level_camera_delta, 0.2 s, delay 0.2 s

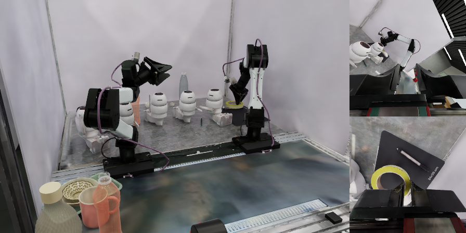R 398 509 1553, -28 90 33, 72 -3 69, 16. L -35 234 1157, 69 -31 65, 21 -77 -60, 49. Camera 584, 0 37 93, 100 0 0

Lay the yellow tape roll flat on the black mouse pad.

R496509498497500504484 L500500500500500500501
